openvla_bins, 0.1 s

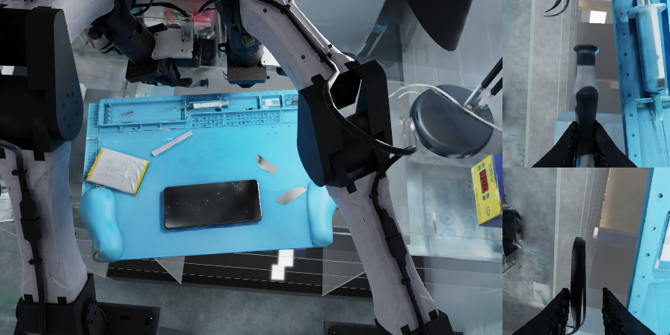R -10 -172 811, -2 26 96, 4 96 -26, 28. L -147 -166 801, 40 37 84, -4 92 -39, 13. Camera 702, 2 -38 -93

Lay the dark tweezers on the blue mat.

128 129 128 128 128 128 76 128 128 128 128 128 128 0
